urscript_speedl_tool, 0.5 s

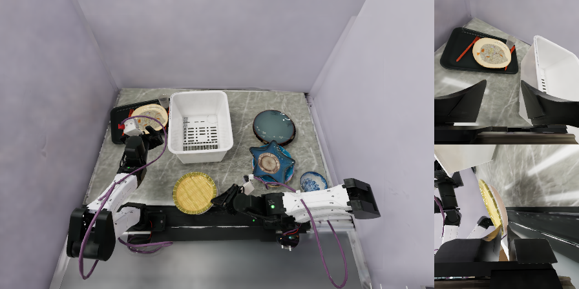R 19 844 235, -68 56 48, 49 83 -28, 13. L -282 799 513, -12 25 96, 92 -33 20, 86. Camera 959, 2 86 51, 100 -3 0

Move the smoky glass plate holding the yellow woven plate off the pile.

speedl(in_tool([-0.014, 0.048, 0.063, 0.00, 0.00, 0.01]), a=5) # right
rq_move(255) # right
speedl(in_tool([0.000, 0.000, 0.000, 0.00, 0.00, 0.00]), a=5) # left
rq_move(0) # left
